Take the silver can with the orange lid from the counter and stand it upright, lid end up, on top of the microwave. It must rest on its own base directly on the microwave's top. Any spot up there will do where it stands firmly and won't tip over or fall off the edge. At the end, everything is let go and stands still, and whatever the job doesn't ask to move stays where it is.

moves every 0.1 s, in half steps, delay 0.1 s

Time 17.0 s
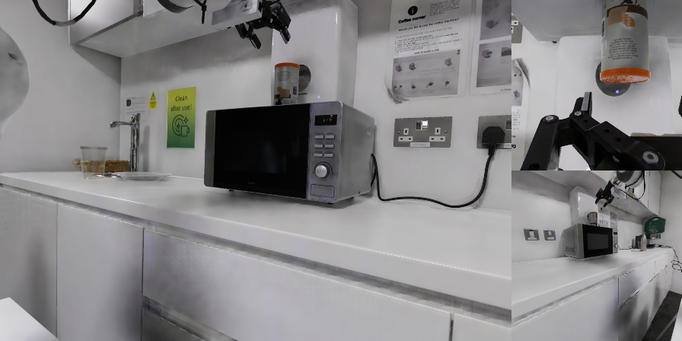C503 R509428460549549572417500556088e418406318

R496512501
R499504502
hold
R501494502
R501494502
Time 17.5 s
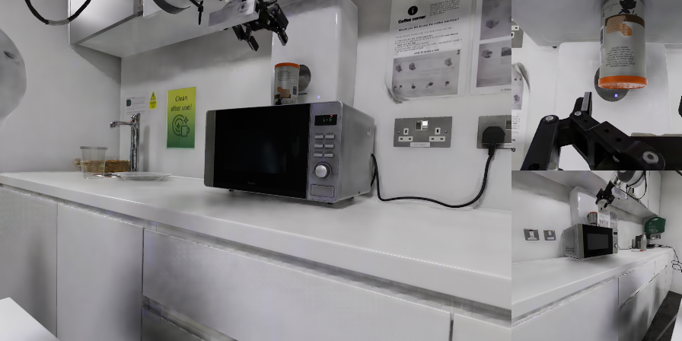C503 R508430459549550571417500556088e417406317

R501494502
R501496502
R501496502
R501496502
R501496502
R501496502
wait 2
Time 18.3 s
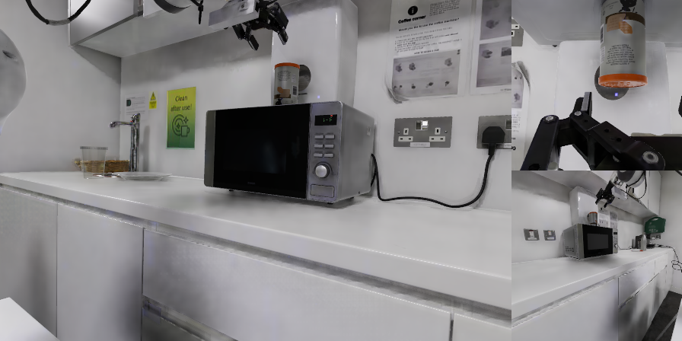C503 R508429459549550571417500556088e416406317

hold
hold
hold
hold
hold
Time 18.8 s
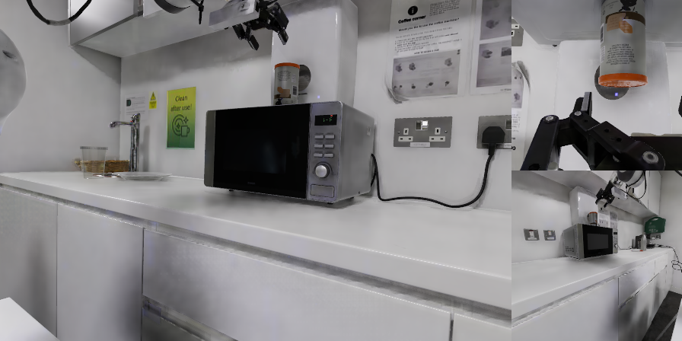C503 R508429459549550571417500556088e417406317

hold
hold
hold
hold
hold
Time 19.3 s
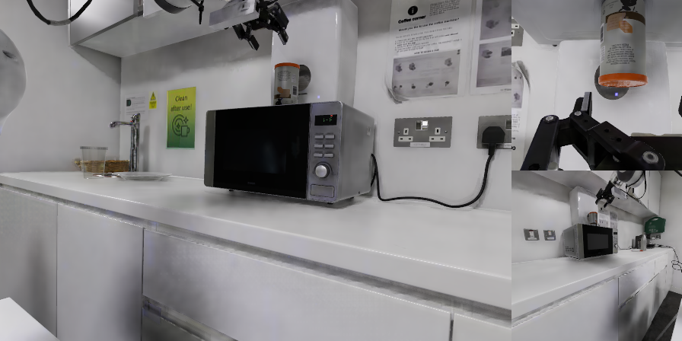C503 R508429459549550571417500556088e417406317

hold
hold
hold
hold
hold
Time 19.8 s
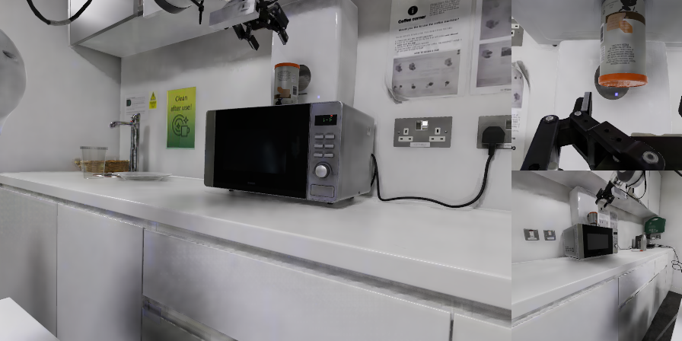C503 R508429459549550571417500556088e417406317

done
